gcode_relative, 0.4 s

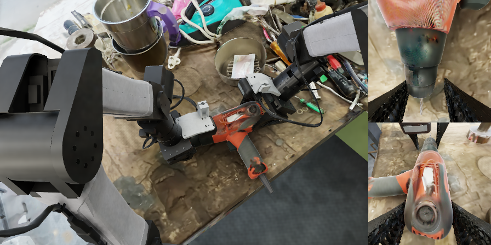R 347 54 40, -33 72 -62, 91 41 -1, 69. L 265 213 33, 9 -10 -99, -90 -43 -3, 57. Camera -9 41 677, 46 24 -86, 10 -97 -22

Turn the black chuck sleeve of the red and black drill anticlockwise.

T1 G91 G1 X0.0 Y0.0 Z0.0 A0.0 B0.0 C0.0 S55.9
T2 G91 G1 X-1.8 Y-0.3 Z-0.1 A0.0 B0.4 C-0.1 S59.2
